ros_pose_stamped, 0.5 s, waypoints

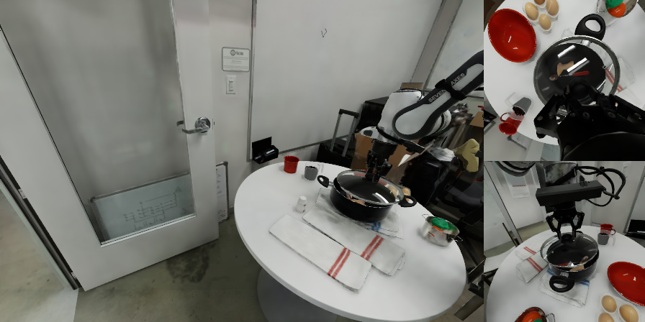R 573 -116 182, -1 0 -100, -75 66 1, 46. Camera 344 731 605, 71 -53 -47, -59 -81 3
pose: {position: {x: 0.5734, y: -0.1157, z: 0.1822}, orientation: {x: 0.412, y: -0.911, z: -0.001, w: 0.006}}
gripper: {position: 0.0457}

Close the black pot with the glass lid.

pose: {position: {x: 0.5867, y: -0.1211, z: 0.1744}, orientation: {x: 0.414, y: -0.910, z: -0.002, w: 0.004}}
gripper: {position: 0.0053}
